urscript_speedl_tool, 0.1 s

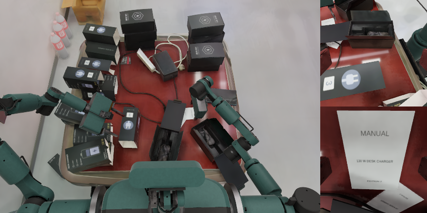R 170 1149 563, -10 100 -1, 11 0 -99, 86. L -183 935 394, 74 64 -19, -25 0 -97, 86. Camera 1183, -1 89 46, 100 1 0

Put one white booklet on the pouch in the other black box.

speedl(in_tool([0.020, -0.002, 0.060, 0.00, 0.00, 0.00]), a=5) # right
rq_move(1) # right
speedl(in_tool([0.000, 0.000, 0.000, 0.00, 0.00, 0.00]), a=5) # left
rq_move(1) # left
